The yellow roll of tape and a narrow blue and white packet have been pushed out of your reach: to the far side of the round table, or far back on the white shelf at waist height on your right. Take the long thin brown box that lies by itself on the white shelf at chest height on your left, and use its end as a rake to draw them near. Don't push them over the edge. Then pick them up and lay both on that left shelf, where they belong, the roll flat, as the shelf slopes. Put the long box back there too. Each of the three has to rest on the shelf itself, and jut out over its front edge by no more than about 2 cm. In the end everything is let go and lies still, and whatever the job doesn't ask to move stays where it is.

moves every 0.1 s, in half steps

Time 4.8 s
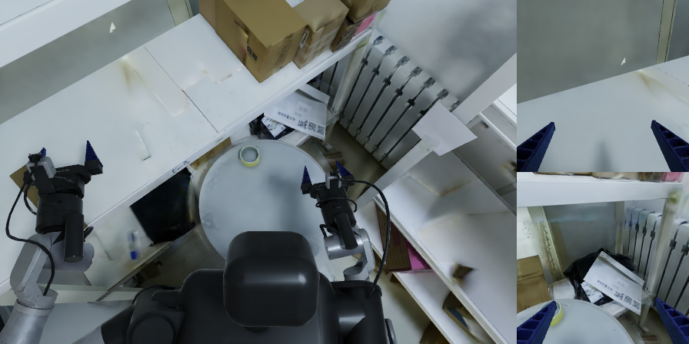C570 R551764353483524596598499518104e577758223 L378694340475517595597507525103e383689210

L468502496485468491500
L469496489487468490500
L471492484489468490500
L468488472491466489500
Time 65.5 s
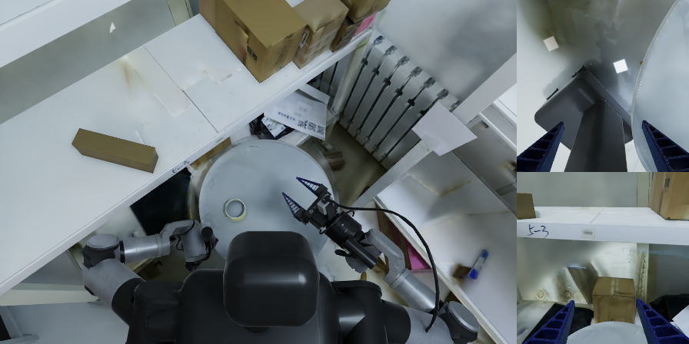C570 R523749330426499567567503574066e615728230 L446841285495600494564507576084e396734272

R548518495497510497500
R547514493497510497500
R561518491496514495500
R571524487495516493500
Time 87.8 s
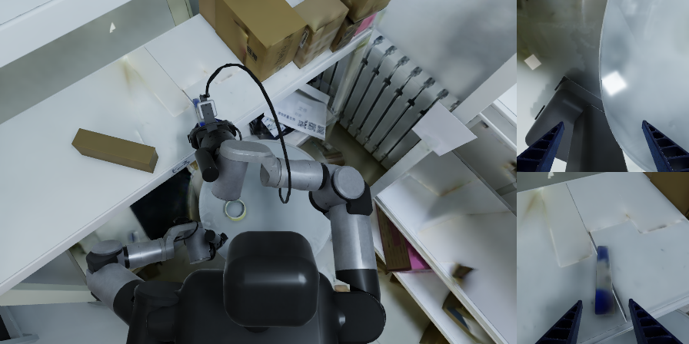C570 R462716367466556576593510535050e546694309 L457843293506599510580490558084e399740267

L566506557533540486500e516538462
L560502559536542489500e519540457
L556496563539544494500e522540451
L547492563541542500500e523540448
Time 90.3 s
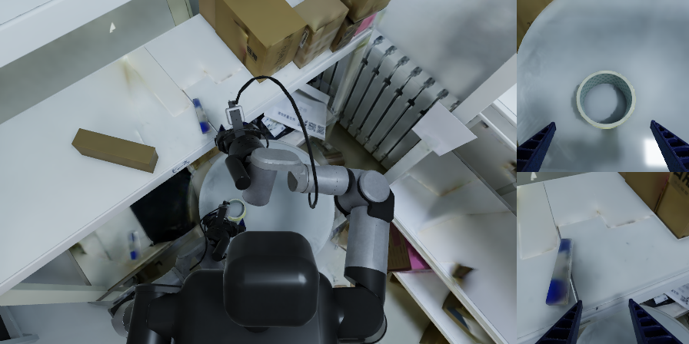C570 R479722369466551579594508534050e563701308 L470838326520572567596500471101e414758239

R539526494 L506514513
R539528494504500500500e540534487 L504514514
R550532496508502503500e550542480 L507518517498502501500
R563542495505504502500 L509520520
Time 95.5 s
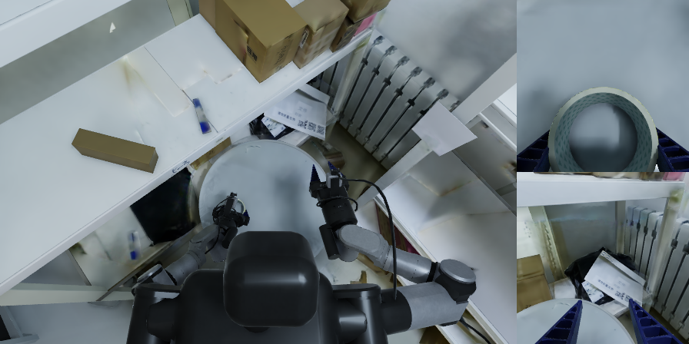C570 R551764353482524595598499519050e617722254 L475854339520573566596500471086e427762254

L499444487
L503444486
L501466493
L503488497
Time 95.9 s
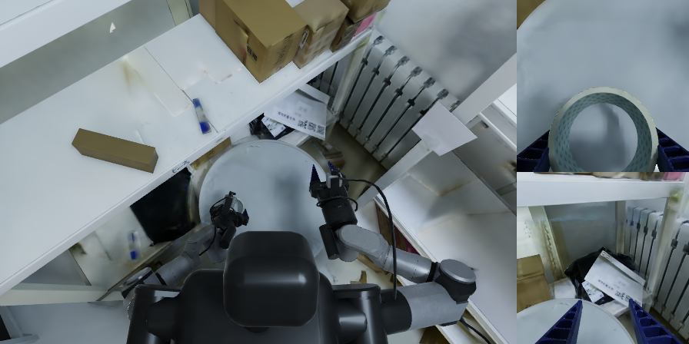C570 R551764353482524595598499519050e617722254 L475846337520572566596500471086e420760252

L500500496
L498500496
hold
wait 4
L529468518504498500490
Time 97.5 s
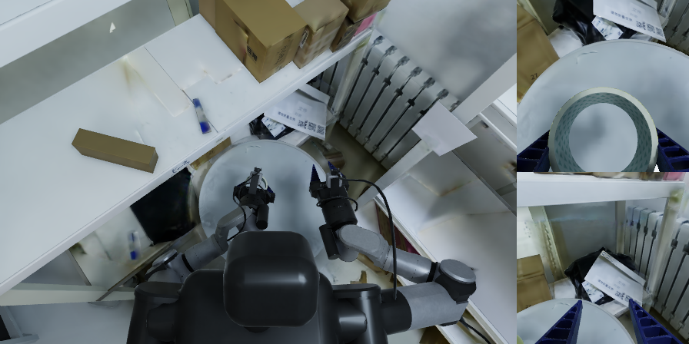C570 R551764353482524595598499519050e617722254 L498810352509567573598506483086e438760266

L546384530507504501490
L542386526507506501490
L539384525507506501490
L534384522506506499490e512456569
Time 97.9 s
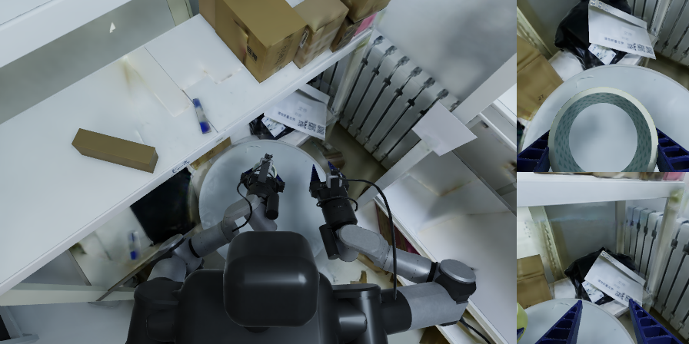C570 R551764353482524595598499519050e617722254 L506788357511565575597508479086e443755277

L530380524506508499490e507446576
L523378527508510503490
L522378525507512501490
L516380526506512499490
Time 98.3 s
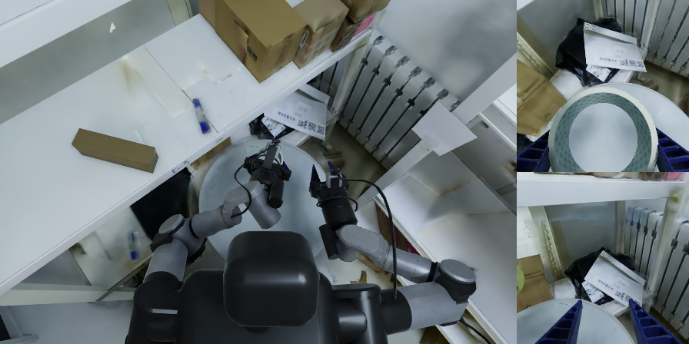C570 R551764353482524595598499519050e617722254 L510764361515563576595511472086e445744290

L512378528506510499490e498428562
L502380534504510500490e489416566
L494378542507510501490
L479388548503508501490
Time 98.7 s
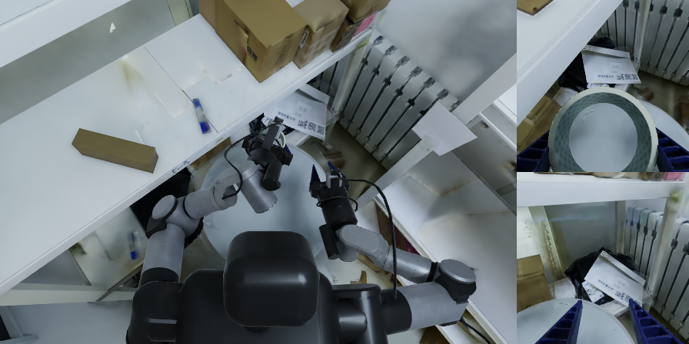C570 R551764353482524595598499519050e617722254 L511742367521562576592513464086e444730300

L470396552501506502490
L450410565499502503490e469416535
L440428572494500502490e463414529
L434452570493496503490
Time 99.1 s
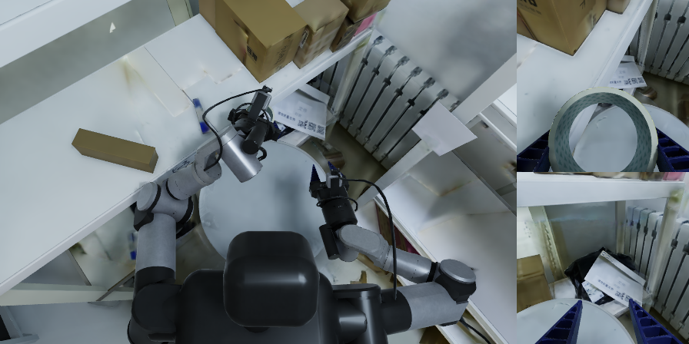C570 R551764353482524595598499519050e617722254 L501726380522564573591514461086e439715306

L444474557492494501490
L445488550492494501490
L462490534
L462498534496496500490e484472503
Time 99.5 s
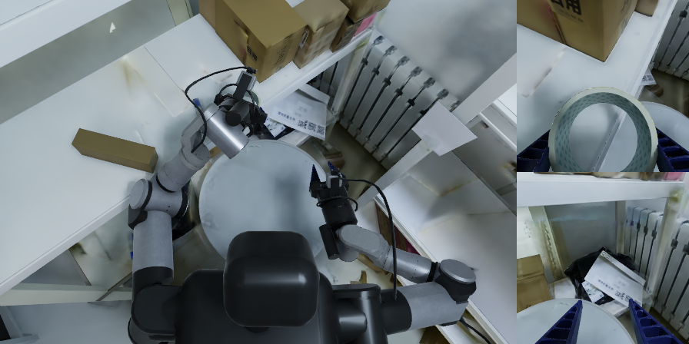C570 R551764353482524595598499519050e617722254 L491724388519568571592513463086e437709308

L458504538492496501490e485468505
L445504543493492503490
L461504532494494501490
L474514520
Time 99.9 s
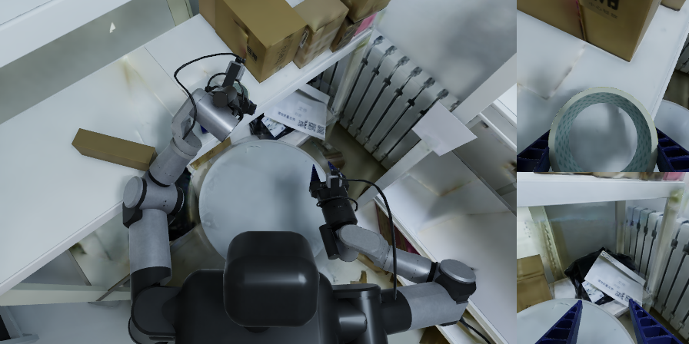C570 R551764353482524595598499519050e617722254 L483725395516572568593513465086e435705308

L484520513
L488524507498498501490
L488518507
L492514508
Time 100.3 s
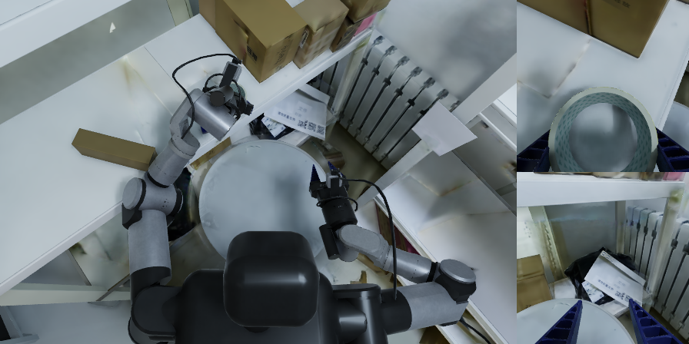C570 R551764353482524595598499519050e617722254 L481729396515572567593512465086e434706308

L493510505
L496508502
L497508503
L499510503
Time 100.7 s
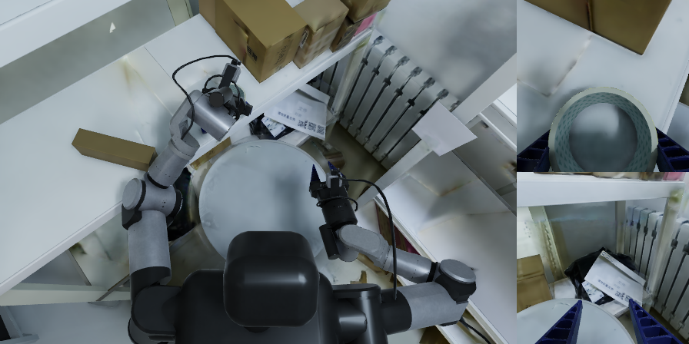C570 R551764353482524595598499519050e617722254 L480731397515572567593512466086e433708307

L499510503
L498510501
L501504502
L501502502
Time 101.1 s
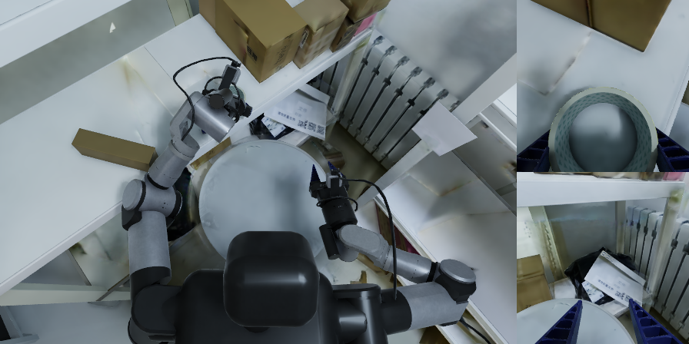C570 R551764353482524595598499519050e617722254 L480733397515572567593513466086e433709307

hold
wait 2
L498500501500500500517
L500500500500500500517
L500500500500500500515
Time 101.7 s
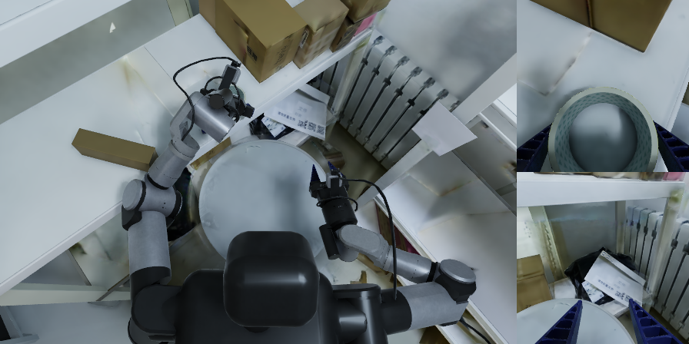C570 R551764353482524595598499519050e617722254 L480733397515572567593513466100e433709307

hold
hold
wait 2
L497474482
L492446462
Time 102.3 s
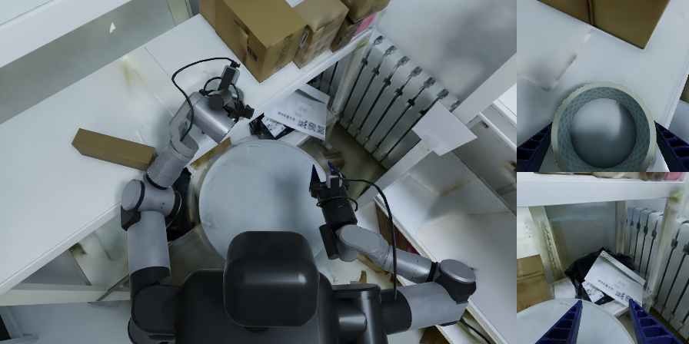C570 R551764353482524595598499519050e617722254 L479730394515573567593513466101e432708307

L492428456
L494428455
L494430455
L494428455e475448498
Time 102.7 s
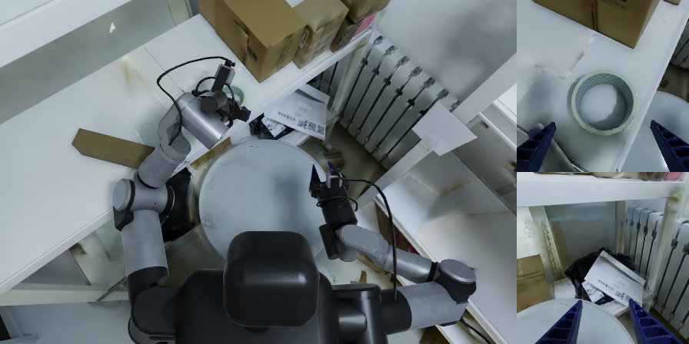C570 R551764353482524595598499519050e617722254 L477717385515573567593512466101e429703307

L495456474e480458498
L495484493
L502502499
hold
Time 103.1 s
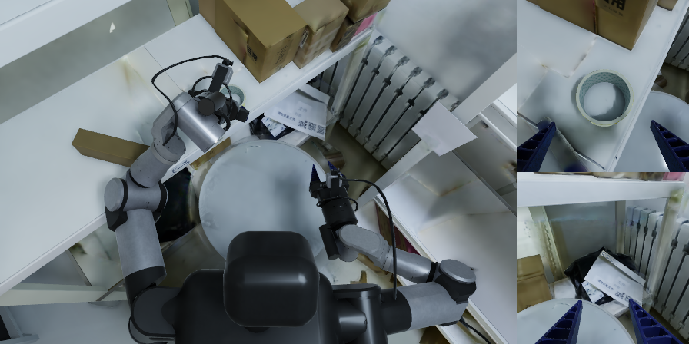C570 R551764353482524595598499519050e617722254 L477713383515572567593513466101e426699307

hold
hold
hold
hold
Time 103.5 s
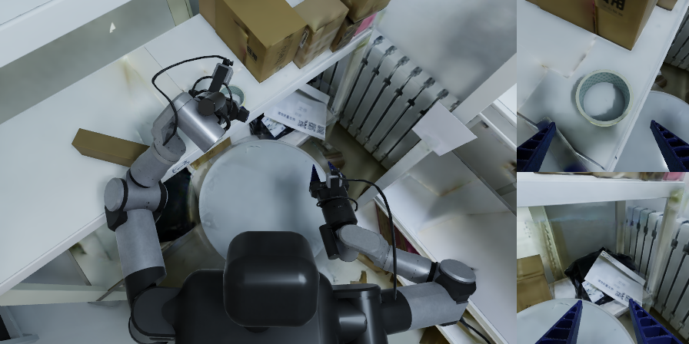C570 R551764353482524595598499519050e617722254 L477713383515572567593513466101e426699307

hold
hold
hold
hold
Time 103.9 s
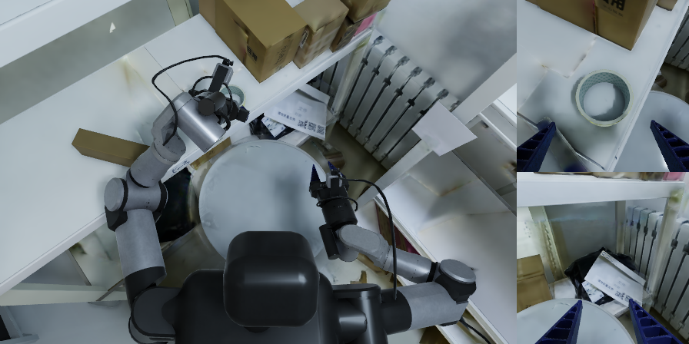C570 R551764353482524595598499519050e617722254 L477713383515572567593513466101e426699307

hold
hold
hold
hold
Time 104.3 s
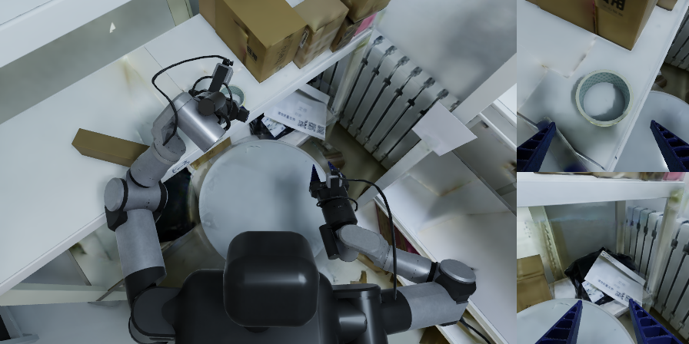C570 R551764353482524595598499519050e617722254 L477713383515572567593513466101e426699307

done
